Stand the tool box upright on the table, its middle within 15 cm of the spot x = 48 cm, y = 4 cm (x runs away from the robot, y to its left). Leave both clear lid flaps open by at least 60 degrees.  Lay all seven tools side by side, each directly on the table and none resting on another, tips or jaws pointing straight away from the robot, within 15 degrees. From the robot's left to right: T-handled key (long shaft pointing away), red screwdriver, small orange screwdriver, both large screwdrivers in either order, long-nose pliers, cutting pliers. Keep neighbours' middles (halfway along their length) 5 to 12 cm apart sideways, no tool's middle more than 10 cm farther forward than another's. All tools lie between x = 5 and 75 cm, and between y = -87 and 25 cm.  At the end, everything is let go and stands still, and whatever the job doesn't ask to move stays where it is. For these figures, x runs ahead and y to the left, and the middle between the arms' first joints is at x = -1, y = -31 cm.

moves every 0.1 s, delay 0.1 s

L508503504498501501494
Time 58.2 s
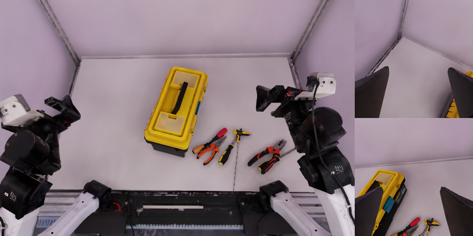C561 R560643351491500600597521509089 L405639339467497594591473531089

L515506507495501502494
L533513517489503505483
L541520524484499509486
L547524529481496512485
L553524530481498512493
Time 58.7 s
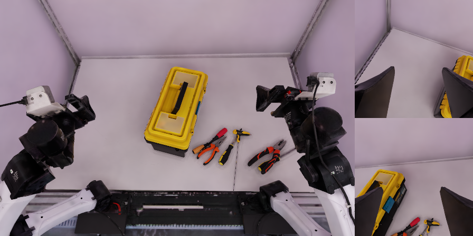C561 R560643351491500600597521509089 L420644345478507597596483522071

L556523528481501510500
L557522527482504508500
L559520526483507507500
L563521527482511506500
L566521527482514506500
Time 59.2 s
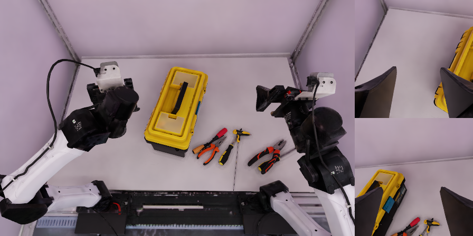C561 R560643351491500600597521509089 L445656359479530593598509519066

L568518527483515505500
L569518528483517505500
L569519528483518507500
L569519529484520507500
L570519529484521507500
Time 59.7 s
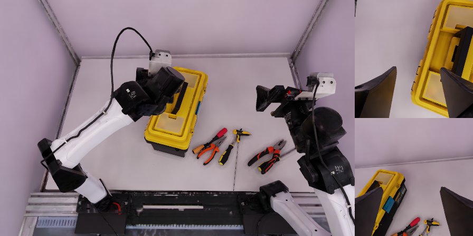C561 R560643351491500600597521509089 L474667372492550586598521497066

L561519526486520507500
L553519524487519506500
L531520515491514505500
L515519509494510503500
L501513503498506501500
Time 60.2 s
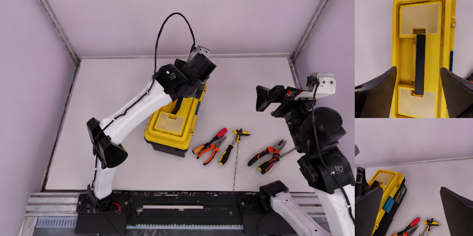C561 R560643351491500600597521509089 L497679382504565576592526472066

L498507503500503499500
L498496503503502497500
L500481504506501494500
L500476504507500494500
L499475503506500494500
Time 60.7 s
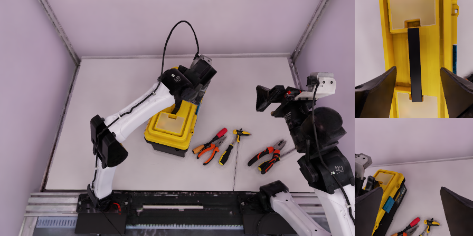C561 R560643351491500600597521509089 L497688382504570572590529467066

L498477503505500495500
L498478503505500495500
L498478503505499495500
L498478503505499495500
L498478503506499495500
L497478503506499495500
L498478503506499495500
L497478503505499495500
L497478503505499495500
L497478502505499495500
L497478502505499495500
L497478502505499495500
L497478502505499495500
L497478503505499495500
L497479503505499495500
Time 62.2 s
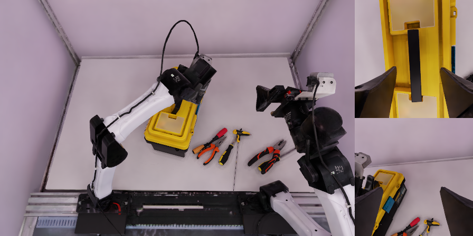C561 R560643351491500600597521509089 L497687382505569572590529467066

L498482503505499496500
L499487503504499497500
L500491503503500498500
L500492503503500498500
L500492503
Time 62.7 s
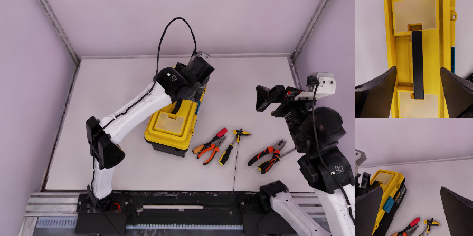C561 R560643351491500600597521509089 L496684382506567574591527467066

L500493502
L499493502
L499494501
L499495501
L499495501
L498500502502498500500
L498504503501497500500
L496512504501496500500
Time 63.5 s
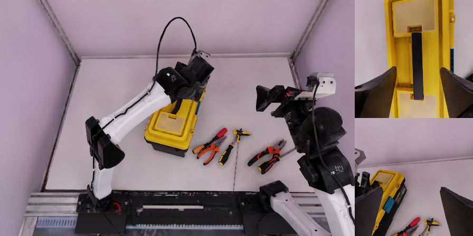C561 R560643351491500600597521509089 L497684383507567574591526468066

L495517505502495500500
L494521505502495499500
L494516506503496498500
L494509507505496497500
L495505508505497496500
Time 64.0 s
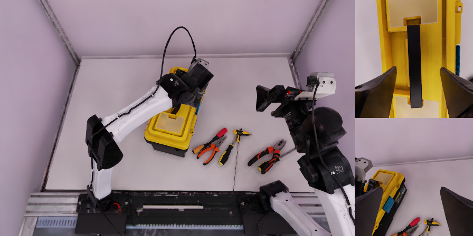C561 R560643351491500600597521509089 L495693382504569572590528468066

L496505508505497496500
L496508508505497497500
L497508507504498498500
L497506505504498498500
L498500505504498498500
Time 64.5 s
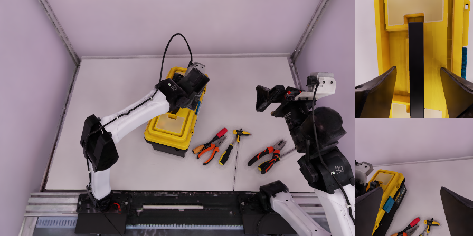C561 R560643351491500600597521509089 L493698383504568573591527470066

L498497504503498498500
L498497504503499499500
L498497504
L498497503
L497497503
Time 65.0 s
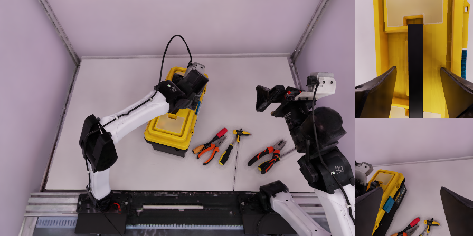C561 R560643351491500600597521509089 L494699384505567574592526470066

L497497502
L497497502
L497497502
L497497502
L497497502
L497497502
L497497502
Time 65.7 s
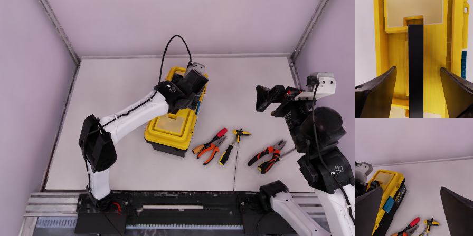C561 R560643351491500600597521509089 L494699384505566575592526471065

L498498502
L498499501
hold
hold
L499500500500499501460
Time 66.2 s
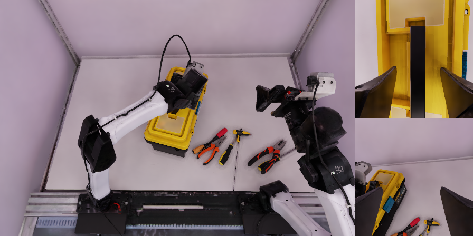C561 R560643351491500600597521509089 L493698384505566575592526471065

L499499500500499501460
L499500500500499501460
L499500500500499501473
L499500500500499501477
L502501499499500500482
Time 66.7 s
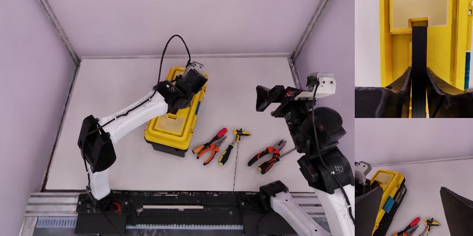C561 R560643351491500600597521509089 L492698385504565576592527472019

L503501499499500499482
L503501499499500499482
L502498499
L503495499
L503489499
L503483499
L503475499
L505468500
L506460503
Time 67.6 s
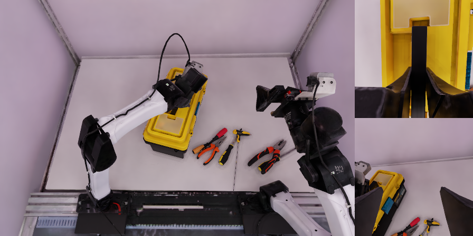C561 R560643351491500600597521509089 L491697384502568574592528471019

L506454504504500497490
L506454506505499496490
L506456507507499495490
L506465507507499495490
L506473507506499495490
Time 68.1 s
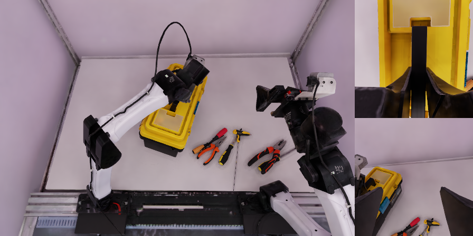C561 R560643351491500600597521509089 L492689383502570571591528469019

L506477507506499496490
L507476508507499495490
L508474509508498494490
L509473510508498494490
L508473510508498494490
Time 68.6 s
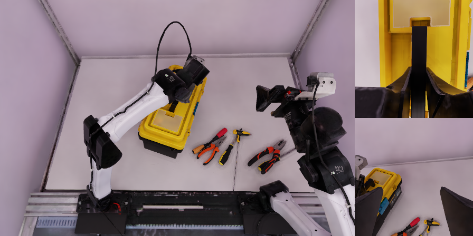C561 R560643351491500600597521509089 L491690382501571570590529469019

L508473510508499494490
L508473510509499494490
L508473509509499494490
L504473510509500494490
L499474510509501494490
L489475511508504494490
L479474512509507494490
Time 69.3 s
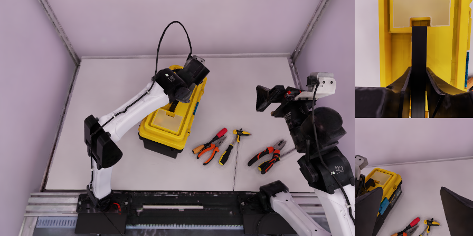C561 R560643351491500600597521509089 L491691382501572569590529468019

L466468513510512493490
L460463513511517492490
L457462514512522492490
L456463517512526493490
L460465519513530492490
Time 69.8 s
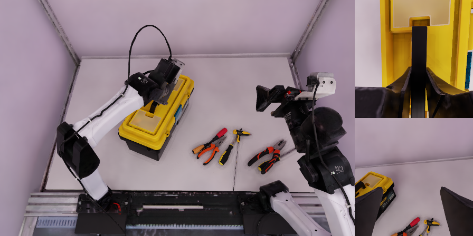C561 R560643351491500600597521509089 L471694383509575566586527457019

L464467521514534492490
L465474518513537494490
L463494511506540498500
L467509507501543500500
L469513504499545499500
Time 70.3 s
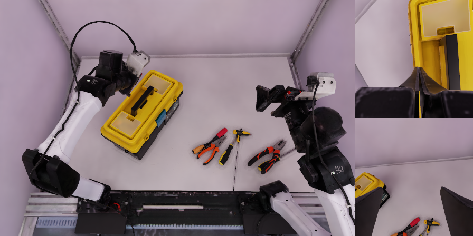C561 R560643351491500600597521509089 L446683390531564570573530439000

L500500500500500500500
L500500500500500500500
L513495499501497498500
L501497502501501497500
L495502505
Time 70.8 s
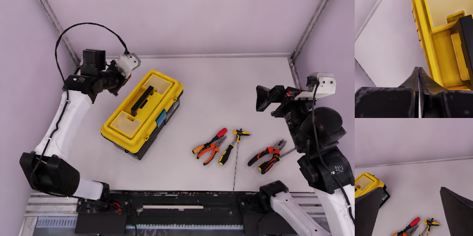C561 R560643351491500600597521509089 L439682391537564568565534432000

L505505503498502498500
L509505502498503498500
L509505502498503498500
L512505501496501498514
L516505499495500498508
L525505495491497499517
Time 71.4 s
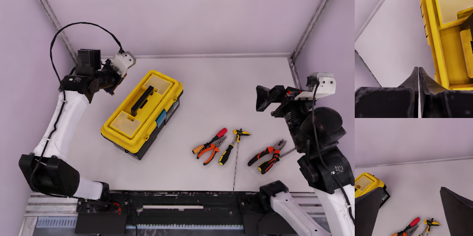C561 R560643351491500600597521509089 L436682391534564569567535435006

L532505491486494499508
L537504489482490499523
L537505487480487500516
L534508484478485501526
L533511481477484501515
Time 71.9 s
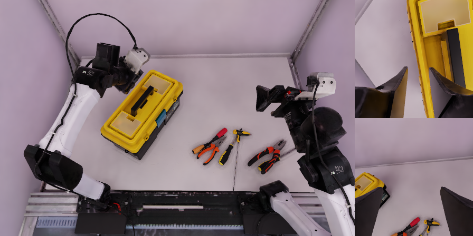C561 R560643351491500600597521509089 L448680389529571564571529435034

L530511480477483502524
L529512478477483502514
L522512480480486502515
L516512481482488502506
L508512484486492502500
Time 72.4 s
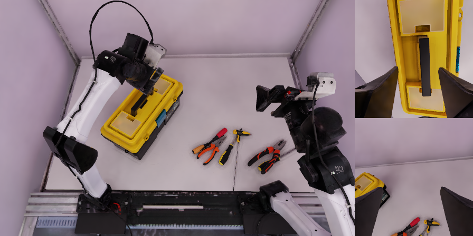C561 R560643351491500600597521509089 L460680385519582554579519442062

L505509488490494501500
L504509491492497501500
L505508494494498500500
L506507495495499500500
L507506496495500500500
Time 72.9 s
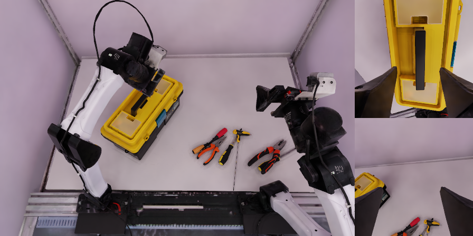C561 R560643351491500600597521509089 L460681382515586550583517446064

L507506496495500500500
L507506496495500500500
L507506497495500500500
L508506497495500500500
L508506497496500500500
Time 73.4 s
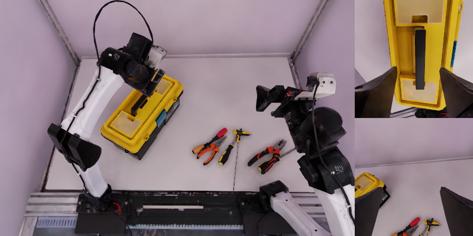C561 R560643351491500600597521509089 L459681382514586549583517446064

L508506498496500500500
L508507497495500500500
L508507497495501500500
L508507497495501500500
L508507498495501500500
L508507498495501500500
L508507498495501500500
L508507498495501500500
L508506497496501500500
L507506497496501499500
L506505496497500499500
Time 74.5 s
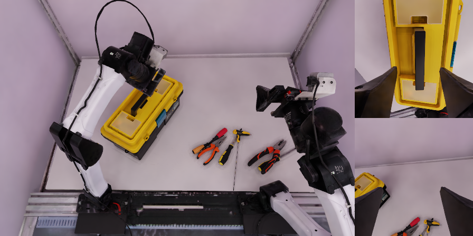C561 R560643351491500600597521509089 L460682382514587548582517446064

L504503496
L504503497
L504503497
L503503497
L504503497
L504503497
L504503497
L503503497
L503503497
L503503497
L503503497
L503503497
L503503497
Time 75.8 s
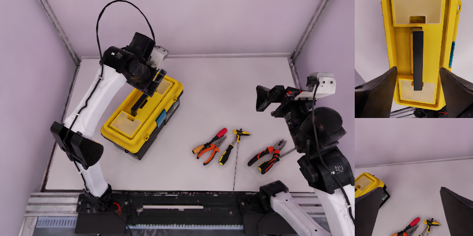C561 R560643351491500600597521509089 L461682382514587548583516447064

L502502498
L501502499
hold
hold
hold
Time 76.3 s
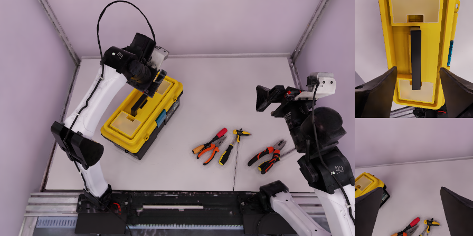C561 R560643351491500600597521509089 L461683382514587547583515446064

hold
L499505499
L497509498499499501500
L495517497
L494522497499498501500
L494520499
L495512502505498498500
L496506505507498497500
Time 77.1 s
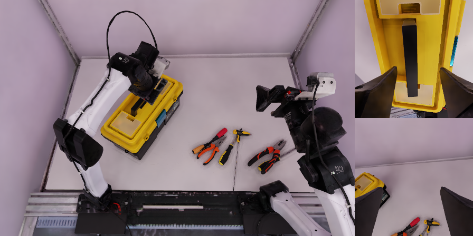C561 R560643351491500600597521509089 L460693379510591539582515445064

L497504507508498497500
L497505508507499497500
L497508508506499497500
L496508508506499498500
L495507508506499498500
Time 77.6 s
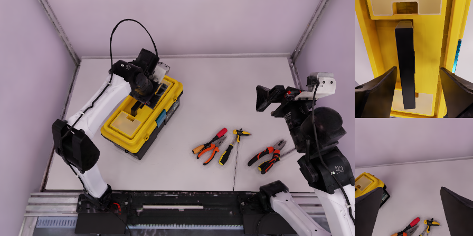C561 R560643351491500600597521509089 L460699379510591540583515446064

L495501507506499497500
L495498507506499498500
L495498506505499498500
L495498505504499499500
L495498504504499499460
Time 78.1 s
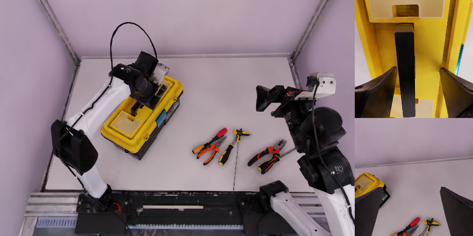C561 R560643351491500600597521509089 L460701379512590542583514446064

L495498504503499500460
L495498504503499500460
L496497502503500499473
L497498502502500499478
L497497502502500499478
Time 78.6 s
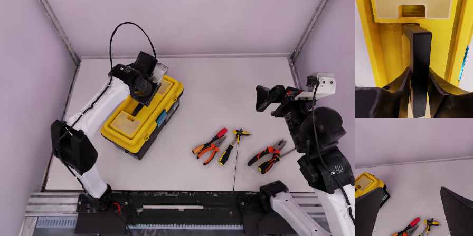C561 R560643351491500600597521509089 L459701380510589544584516448023

L498498501502500499478
L498495501
L498492501
L498486502
L498480502
L498472502
L498466503503500498490
L499461503504500497482
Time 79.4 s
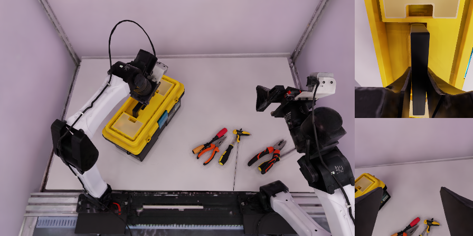C561 R560643351491500600597521509089 L458699380510591541584515447019

L497454506507500498482
L497453507508500498482
L497454509510500497490
L497463509510500497490
L497472508509500498490
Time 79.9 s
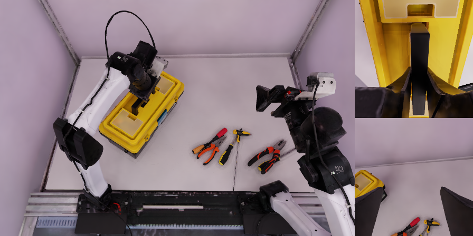C561 R560643351491500600597521509089 L459692379510592538583513446019

L497476507509500498490
L498477509509500498490
L498475511510500497490
L499474512511500497490
L499474512511500497490
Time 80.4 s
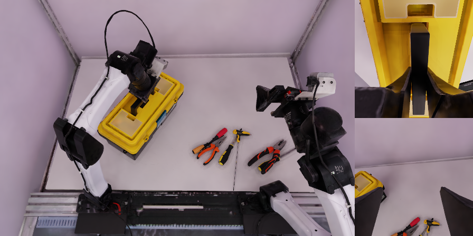C561 R560643351491500600597521509089 L458692378509593536583513446019

L499473512512500497490
L498473512512500497490
L494473514512502497490
L490474515512504497490
L481475518512509497490
L472476520513514498490
L461477523514521498490
L455477524515527498490
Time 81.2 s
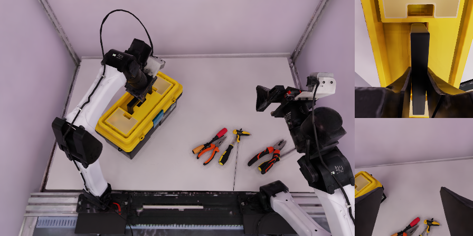C561 R560643351491500600597521509089 L454693380512593533580511441019

L453474523517533497490
L455470523519538497490
L459469522520541496490
L464470521519544496490
L469472518517543495490
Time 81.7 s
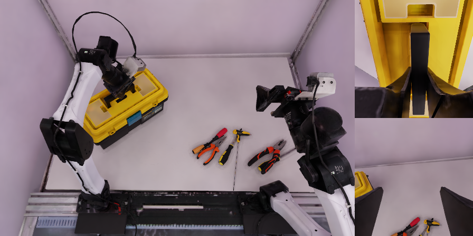C561 R560643351491500600597521509089 L434696387524593529558510419019

L472474516516542495490
L479478516514538495490
L485482515513534495490
L494484511511526495490
L500485508510520494490
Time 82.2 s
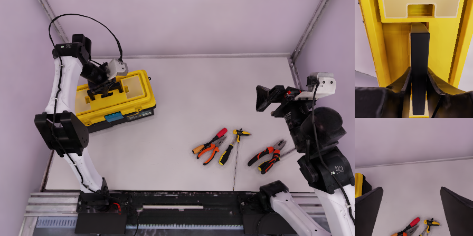C561 R560643351491500600597521509089 L420697391537591520526511404019

L505487504509514494490
L508488503508509493490
L509491504507506493490
L508495504506504493490
L508497504505504493490
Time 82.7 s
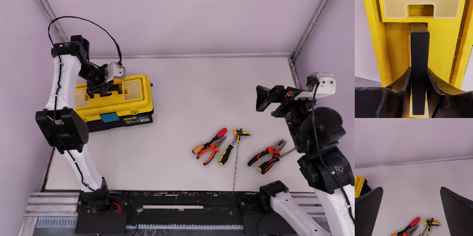C561 R560643351491500600597521509089 L419699392539590516514512402019

L507499504504503493490
L507498503504503494490
L507500503504503494490
L507499503504503494490
L507499503504503494490
L507499503504503494490
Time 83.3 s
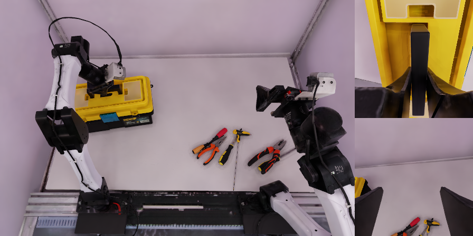C561 R560643351491500600597521509089 L420700392540590516513512402019

L507499503504503494490
L507500503504503494490
L507499503504503494490
L507499503504503494490
L507499503504503494490
L507500503504503494490
L507499503503503494490
L507499503503503494490
L507499503503503494490
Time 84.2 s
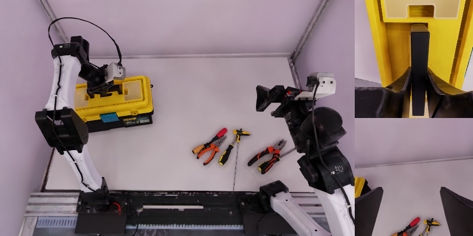C561 R560643351491500600597521509089 L420700392540590517513512402019

L507499503503503494490
L507499503503503494490
L507499503503503494490
L507499503503503494490
L507500503503503494490
L507499503503502495490
L506499503503502497490
L504500503502502498490
L504500503502502499490
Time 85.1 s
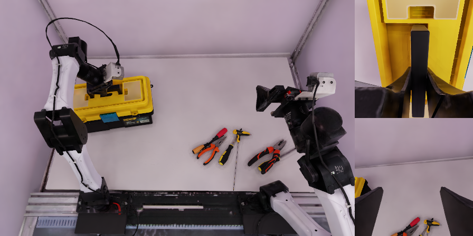C561 R560643351491500600597521509089 L420700392544588517514513402019

L504500503502502499490
L504499503502502499490
L504500503502502499490
L504500503502502499490
L504500503502502499532
L504499503502502499532
L504500503502501499530
L501500498
L499502495
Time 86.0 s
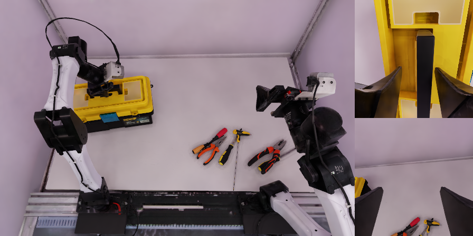C561 R560643351491500600597521509089 L421699395547586520512516402050

L498501494497499502500
L498500493497499502500
L498500494497499503500
L497500495498498503500
L495498501500498504500
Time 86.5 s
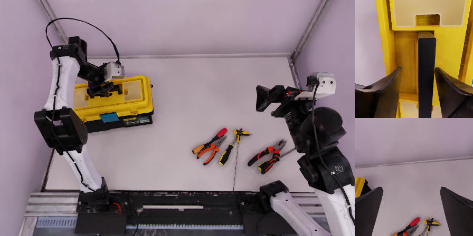C561 R560643351491500600597521509089 L422699395548585521511517402050

L494496508503498505500
L492493517506497506500
L490491525509496508500
L488488532511496509500
L487486538514495510500
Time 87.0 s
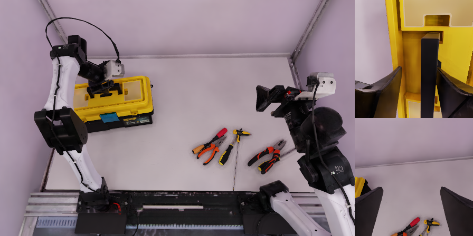C561 R560643351491500600597521509089 L421698399547584526511523403050

L486481534512495510500
L486475529511494510500
L487465520508493508500
L489456512506493506500
L496462499500484501500
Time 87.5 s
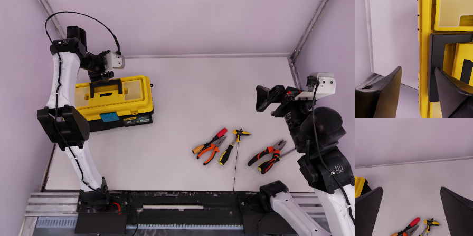C561 R560643351491500600597521509089 L420691411543581539510538408050

L502475486493476495500
L511493477487463486507
L515496474486453481507
L517492475488445477510
L516482483493440477505
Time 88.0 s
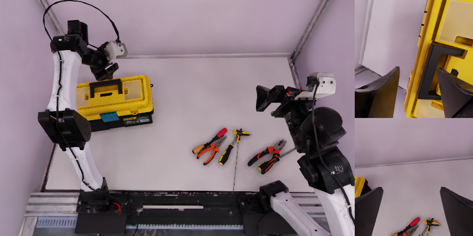C561 R560643351491500600597521509089 L425687407543580543539527412057

L516479490496438476508
L515483493496436475505
L515486494495435474509
L514487495495434474506
L512487496496436475508
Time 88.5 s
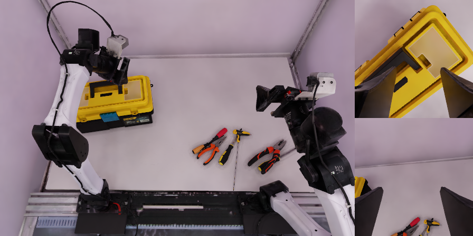C561 R560643351491500600597521509089 L436685399534575557587499450068

L510488496497439477500
L505494499497450483500
L501500502497460488500
L496507506497472494500
L494514506497480498500
